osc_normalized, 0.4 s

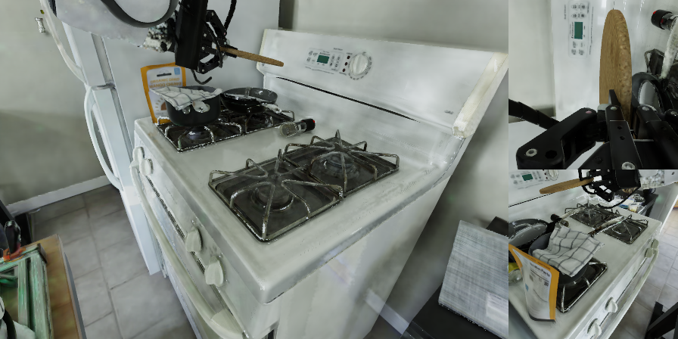R 595 178 254, 95 9 -30, -30 -2 -95, 11. Camera 228 -376 340, 53 66 -54, 79 -62 2

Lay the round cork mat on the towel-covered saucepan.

[-0.141, 0.246, -0.006, 0.000, -0.002, 0.110, 1.00]
